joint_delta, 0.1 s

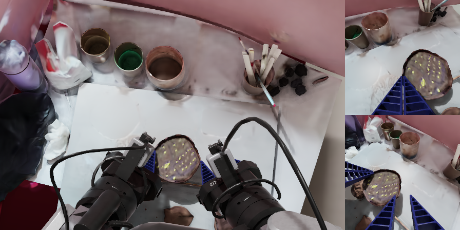R joints -32 -50 77 -114 14 41 -23, 319 -45 117, 58 49 -65, 64 -77 0, 28. L joints 15 12 -29 -107 -6 33 83, 321 72 83, 70 -30 -64, -40 -92 -1, 4. Camera 127 0 1230, 24 4 -97, 15 -99 0

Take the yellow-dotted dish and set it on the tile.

R500500500500500500500499 L503493493493492508501496
